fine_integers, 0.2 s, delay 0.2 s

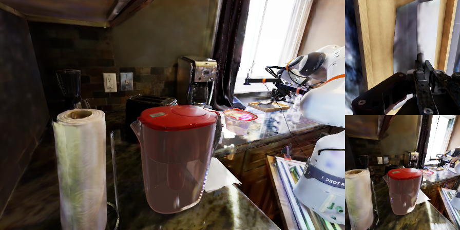R 877 34 61, 37 36 -85, 59 62 52, 9. Camera -608 332 402, 88 32 -36, 36 -93 5
87680,3367,6123,10613,26276,7272,859

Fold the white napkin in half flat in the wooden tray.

85808,2676,4423,10915,26960,6132,35
